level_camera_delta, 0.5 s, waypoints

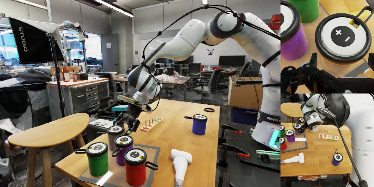R -108 360 646, -51 71 -48, -68 0 73, 82. Camera 426, 0 23 97, 100 1 0

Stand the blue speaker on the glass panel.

R578443541500501501501
